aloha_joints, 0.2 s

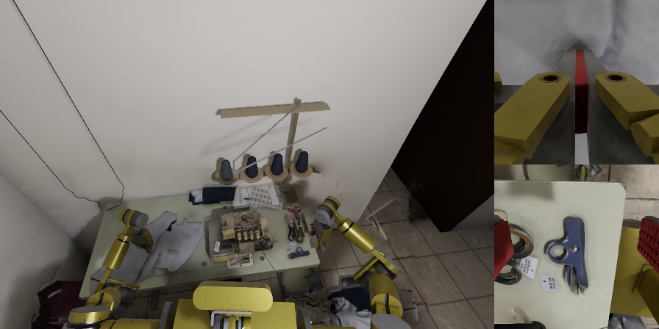R joints -45 67 -141 94 49 -106 -51, 495 -368 115, 0 0 -100, -98 -20 0, 79. L joints -114 -73 105 -93 -23 111 -16, 469 515 27, 1 0 -100, -1 -100 0, 0. Camera -104 -35 1294, 70 2 -72, 3 -100 0
[-1.985, -1.266, 1.833, -1.625, -0.410, 1.930, -0.279, 0.00, -0.779, 1.171, -2.464, 1.637, 0.853, -1.850, -0.889, 0.95]

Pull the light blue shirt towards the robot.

[-1.971, -1.264, 1.823, -1.640, -0.415, 1.943, -0.283, 0.00, -0.782, 1.174, -2.468, 1.632, 0.851, -1.851, -0.885, 0.96]
